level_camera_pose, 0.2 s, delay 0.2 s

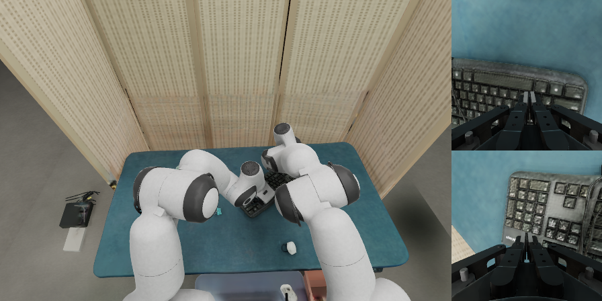R 316 992 799, 30 93 22, -63 37 -68, 1. L 131 1014 571, 19 97 14, -72 23 -66, 1. Camera 1077, -2 75 66, 100 3 0
R579748450530593522437537432001 L533754393519597514428523434001

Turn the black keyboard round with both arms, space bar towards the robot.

R573756469533593519435537433000 L535755375511598515430518431000
